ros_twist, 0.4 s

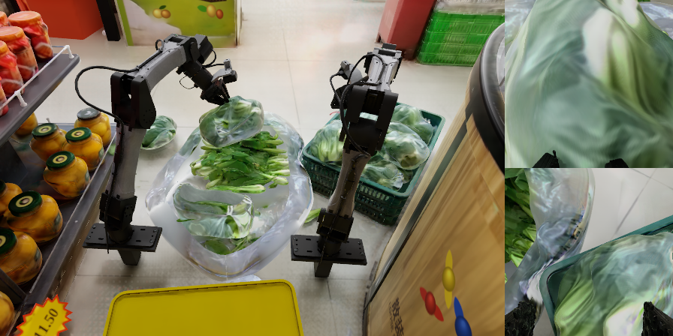R 398 -345 375, 51 40 -76, 57 -82 -4, 60. L 393 26 358, -1 -67 -74, -100 -1 2, 19. Camera -532 -103 917, 74 4 -67, 6 -100 1

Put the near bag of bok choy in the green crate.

right_twist: {linear: {x: 0.003, y: 0.101, z: 0.027}, angular: {x: 0.05, y: -0.10, z: 0.47}}
right_gripper: {position: 0.060}
left_twist: {linear: {x: 0.000, y: 0.000, z: 0.000}, angular: {x: 0.00, y: -0.01, z: 0.00}}
left_gripper: {position: 0.007}
